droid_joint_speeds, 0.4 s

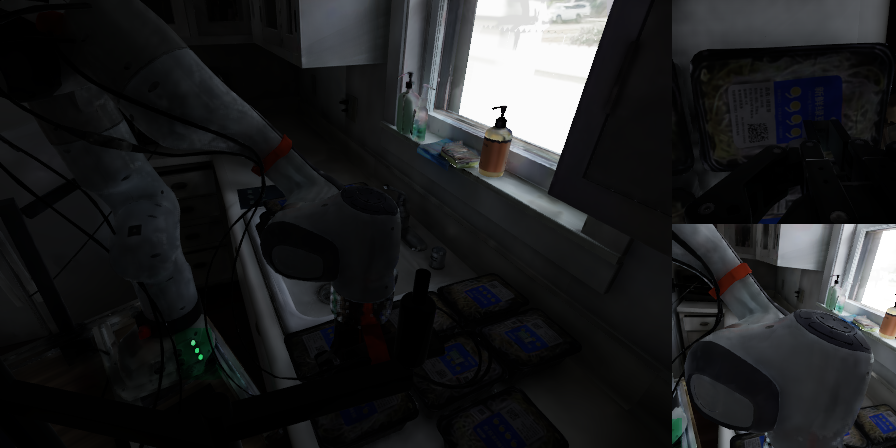R joints -21 -13 -46 -146 -16 136 -126, 168 -403 124, -4 0 -100, -95 31 4, 16. Camera -92 -675 673, 54 66 -53, 78 -63 0

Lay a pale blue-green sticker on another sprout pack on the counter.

[0.03, 0.10, -0.07, 0.02, 0.10, 0.06, -0.10, 1.00]
